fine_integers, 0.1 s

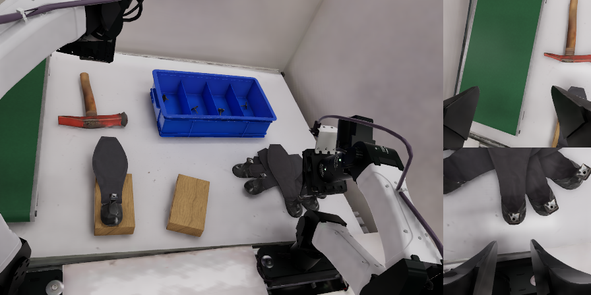R 131 -347 108, 48 -14 -87, -7 -99 12, 40. L 324 215 308, 76 32 -57, 19 -94 -27, 87. Camera -267 192 715, 61 -39 -69, -25 -92 30
13107,-34725,10834,29128,-527,7501,3978,32360,21513,30795,-25214,-796,-12325,8720

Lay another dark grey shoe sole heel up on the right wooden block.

14313,-34994,10445,28921,-81,8540,4048,32361,21520,30810,-25208,-801,-12330,8720
